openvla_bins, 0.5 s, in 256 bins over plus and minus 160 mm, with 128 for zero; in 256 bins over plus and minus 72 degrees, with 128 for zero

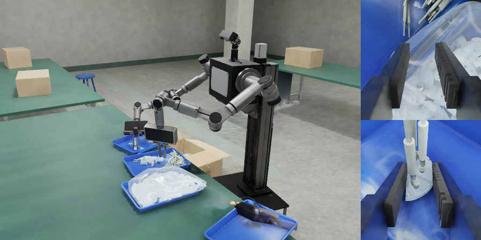R -280 166 2015, 2 86 -50, -100 3 1, 19. L -91 183 1671, 4 85 52, 94 14 -30, 20. Camera 864, 0 -94 -34

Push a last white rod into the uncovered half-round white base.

129 128 127 128 128 127 100 130 132 122 125 136 130 56
